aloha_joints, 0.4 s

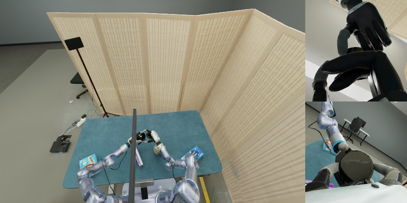R joints 47 -108 20 -66 -84 73 35, 448 3 259, -1 100 -9, 84 6 53, 62, tips 3 89 122, -9 143 136, -17 81 89, -32 82 77, -48 77 69. L joints -39 -97 -39 -67 -51 -31 51, 449 11 253, -2 -76 65, 88 -32 -35, 87, tips 14 76 133, 27 153 141, 39 79 103, 47 80 80, 66 76 77. Camera -76 -56 1246, 69 -4 -73, -7 -100 -2
[-0.688, -1.695, -0.676, -1.177, -0.886, -0.541, 0.894, 0.84, 0.014, 0.076, 0.133, 0.027, 0.153, 0.141, 0.039, 0.079, 0.103, 0.047, 0.080, 0.080, 0.066, 0.076, 0.077, 0.812, -1.881, 0.358, -1.159, -1.463, 1.281, 0.619, 0.60, 0.003, 0.089, 0.122, -0.009, 0.143, 0.136, -0.017, 0.081, 0.089, -0.032, 0.082, 0.077, -0.048, 0.077, 0.069]

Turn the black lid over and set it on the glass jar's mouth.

[-0.684, -1.686, -0.665, -1.157, -0.882, -0.564, 0.876, 0.91, 0.014, 0.075, 0.133, 0.026, 0.154, 0.141, 0.039, 0.079, 0.103, 0.047, 0.080, 0.080, 0.066, 0.076, 0.077, 0.801, -1.858, 0.354, -1.186, -1.463, 1.278, 0.609, 0.43, 0.003, 0.089, 0.122, -0.009, 0.143, 0.136, -0.017, 0.081, 0.089, -0.032, 0.082, 0.077, -0.048, 0.077, 0.069]
